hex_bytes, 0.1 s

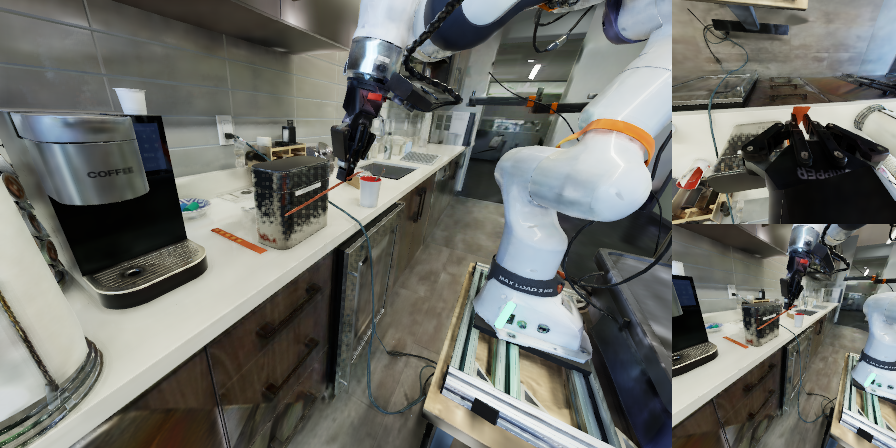R 25 112 502, -18 98 -1, -54 -11 -84, 17. Camera 354, 2 40 91, 100 -5 0

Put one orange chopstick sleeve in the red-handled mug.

7E073776980784181EFF5
